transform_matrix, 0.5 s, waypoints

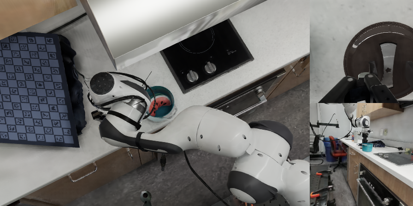R 626 400 25, 0 0 -100, 10 100 0, 41. Camera 226 438 1430, 26 -13 -96, -45 -89 0
matrix: -0.995 0.098 -0.004 0.626 0.098 0.995 0.002 0.400 0.004 0.001 -1.000 0.025; gripper: 0.041

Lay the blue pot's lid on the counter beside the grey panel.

matrix: -0.995 0.096 -0.006 0.626 0.096 0.995 0.000 0.400 0.006 0.000 -1.000 0.055; gripper: 0.081
